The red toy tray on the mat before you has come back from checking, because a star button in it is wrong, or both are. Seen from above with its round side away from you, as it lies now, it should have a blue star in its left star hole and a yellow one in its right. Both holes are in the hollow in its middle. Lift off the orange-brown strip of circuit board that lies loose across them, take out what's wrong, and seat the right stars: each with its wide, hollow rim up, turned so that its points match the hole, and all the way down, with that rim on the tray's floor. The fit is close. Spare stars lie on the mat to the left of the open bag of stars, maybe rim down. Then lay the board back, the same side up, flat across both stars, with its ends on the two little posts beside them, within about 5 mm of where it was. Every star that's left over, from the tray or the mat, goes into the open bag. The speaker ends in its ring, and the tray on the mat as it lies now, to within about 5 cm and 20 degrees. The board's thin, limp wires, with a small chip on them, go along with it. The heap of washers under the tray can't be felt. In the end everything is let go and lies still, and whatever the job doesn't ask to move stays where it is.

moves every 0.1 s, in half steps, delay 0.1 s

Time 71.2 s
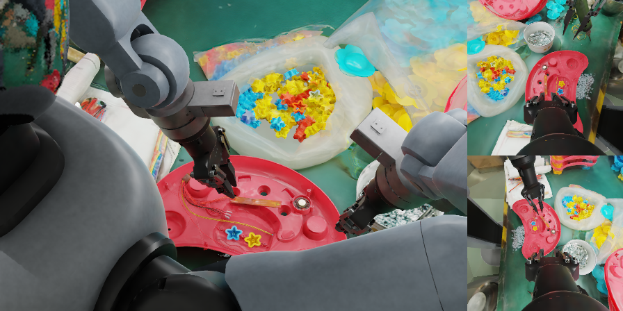C556 R537755391475594522564499577033e571617314 L497771412534594496485502401021e416636450

L494494511e499482496
L493496509498498502500e503480495
L495496505
L497496505
hold
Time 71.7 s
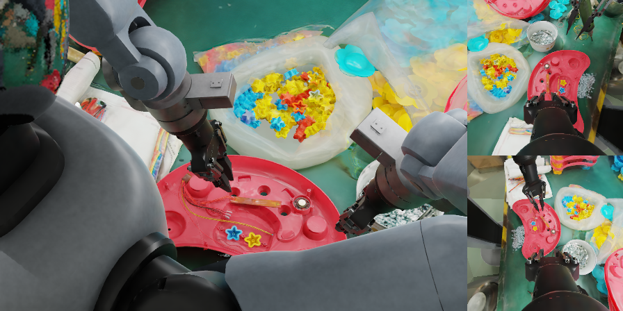C556 R537755391475594522564499577033e571617314 L496770415534594496487501401021e417635450

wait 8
L520514495500498500500
L535524493
L532520497
L529516502502498498500
L530516500
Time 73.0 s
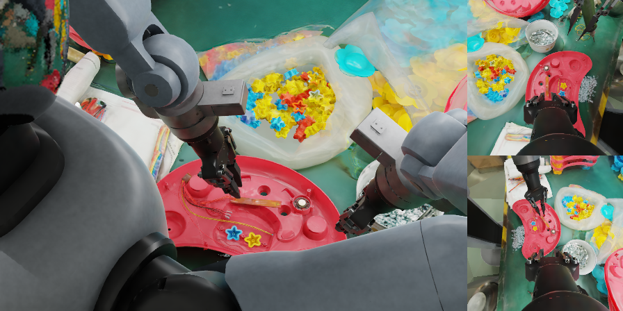C556 R537755391475594522564499577033e571617314 L501774413533594497488501401021e421638450

L530516498
L524512501
L518514499500498500500
L514512500
L512512502
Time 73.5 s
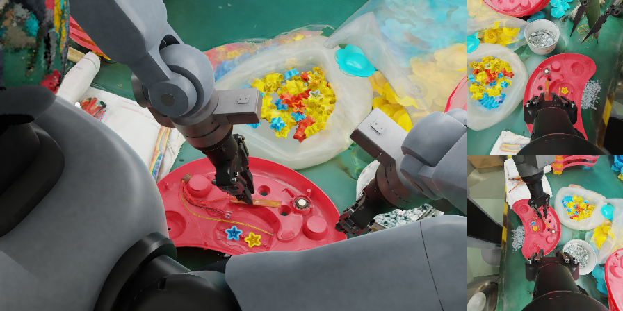C556 R537755391475594522564499577033e571617314 L506777412533594496489500401021e426641449

L510508503
L508510501
L506510501
L504512501
L505508503502500498495
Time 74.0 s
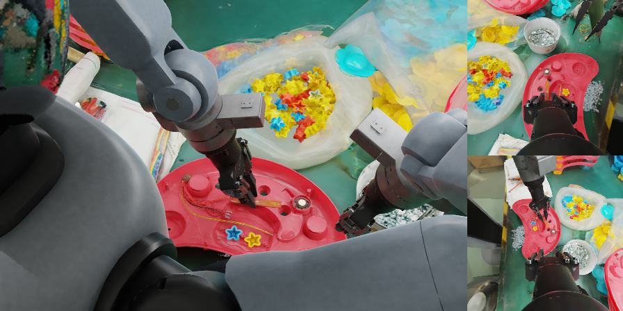C556 R537755391475594522564499577033e571617314 L507779412533594496489500401021e427643449

L502504502502500498495
L502504500500500500492
L502502498500500500492
L502502498500500500493
L501502496500500500494
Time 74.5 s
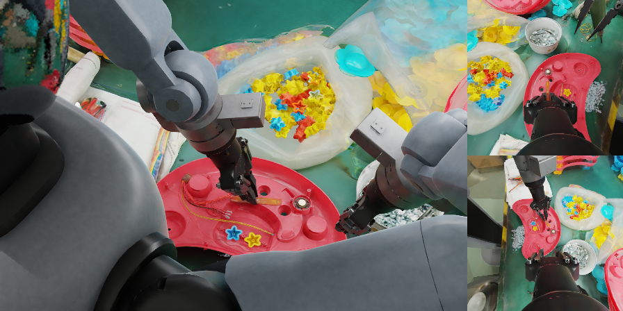C556 R537755391475594522564499577033e571617314 L507780413534594497489501401012e427644449

L501502496500500500495
L501502496500500500495
L501502496500500500506
L501502496
L501502496
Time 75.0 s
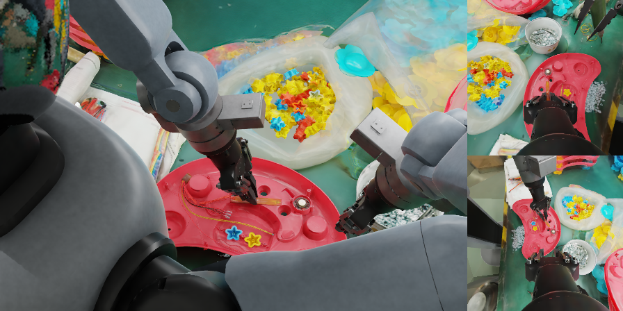C556 R537755391475594522564499577033e571617314 L507780413534594498490501401012e427643449

L502502498
L502502498
L501502496
L501502496
L502502498
L502502498
L501502496
L501502496
L502502498
L502502498
L499488494498504500500
L497474490498506500500
L490478471502518498500
L487490449502526498500
L486500456498520500500
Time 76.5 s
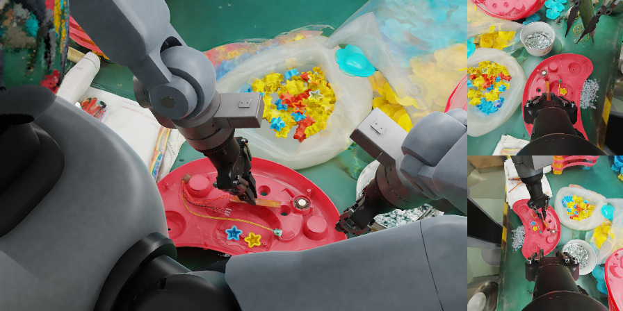C556 R537755391475594522564499577033e571617314 L505776407534594494479501402012e427641449

L491500467500518500500
L492500471502518500500
L491500465500516500500e506504499
L492500475500514500500e500506500
L495500482500508500500
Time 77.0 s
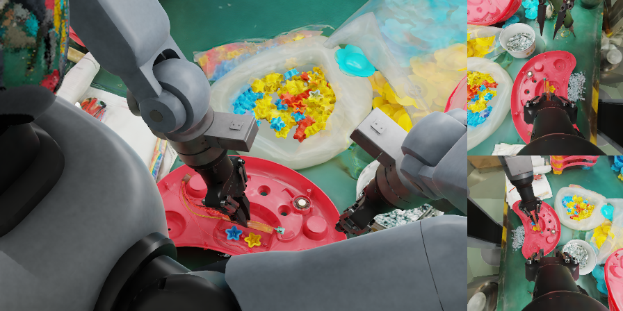C556 R537755391475594522564499577033e571617314 L502777399532594489465501406012e429640448

L499504490500504500500
L499510490
L499512492500504500500
L502506498
L502506502
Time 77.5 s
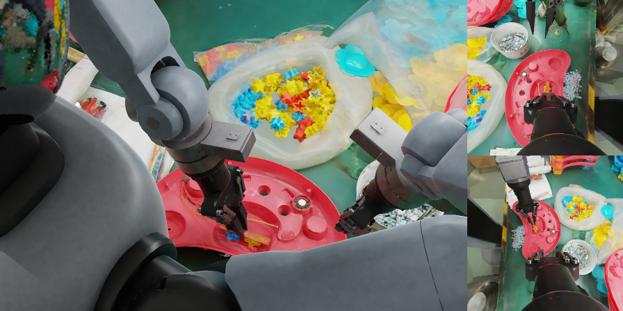C556 R537755391475594522564499577033e571617314 L502778397531594487462500407012e430642448

L502510502
L503514504
L503510504
L503504504
hold
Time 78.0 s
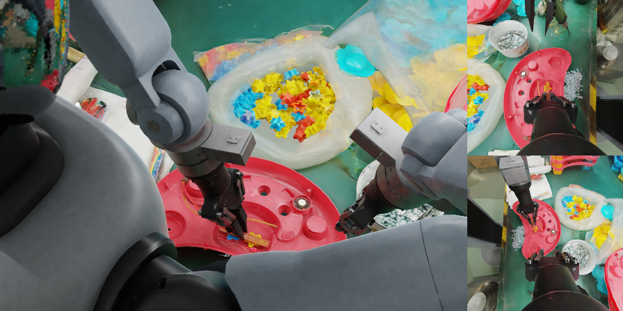C556 R537755391475594522564499577033e571617314 L502780397531594487462500407012e431643448

hold
hold
hold
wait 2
L500502500500500500514
L500502500500500500505
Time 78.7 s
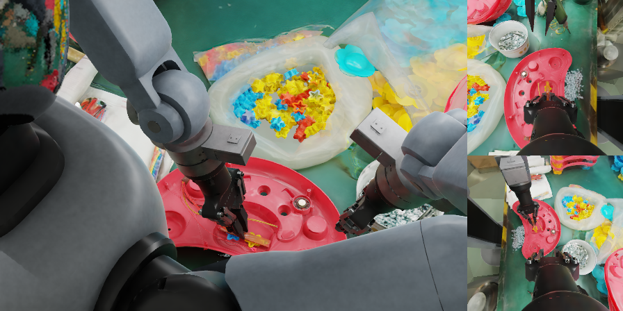C556 R537755391475594522564499577033e571617314 L502780397532594487462500408015e431643448

hold
hold
hold
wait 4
L500484500
L498468500
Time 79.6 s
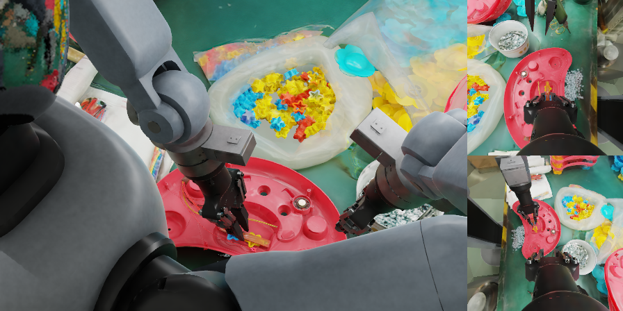C556 R537755391475594522564499577033e571617314 L502780397532594488462501408017e429641448

L486450504500500500511
L477442505500500500511
L471436508498500500519
L469434507498500500514
L479460505500500500509
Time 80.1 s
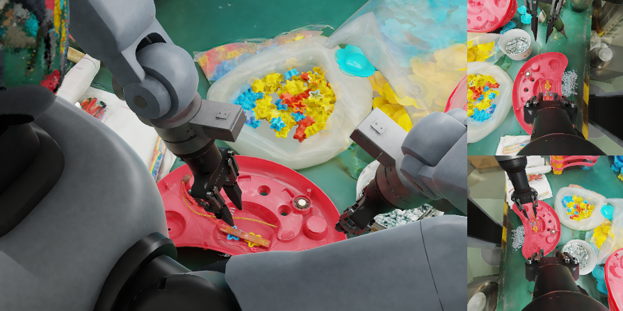C556 R537755391475594522564499577033e571617314 L497765400532594488462501407037e423633449

L489488495
L493500497
L496500499
hold
hold
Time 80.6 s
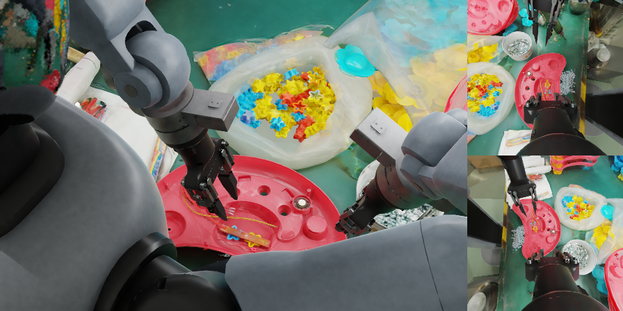C556 R537755391475594522564499577033e571617314 L496764400532594488462501408039e420629448

hold
hold
hold
hold
hold
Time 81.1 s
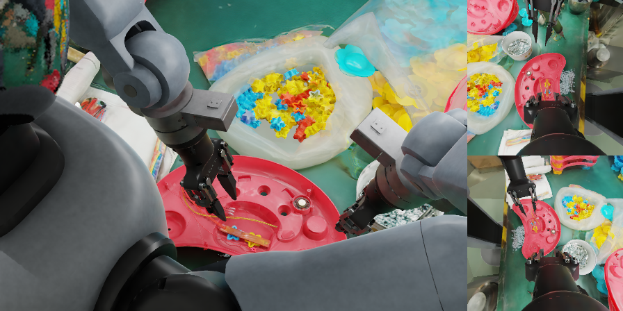C556 R537755391475594522564499577033e571617314 L496764400532594488462501408039e419629448

hold
hold
hold
hold
hold
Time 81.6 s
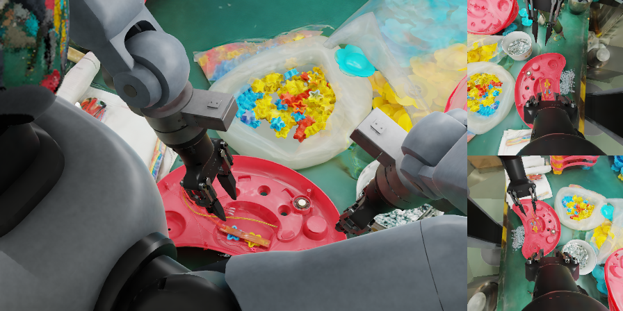C556 R537755391475594522564499577033e571617314 L496764400532594488462501408039e419629448

done
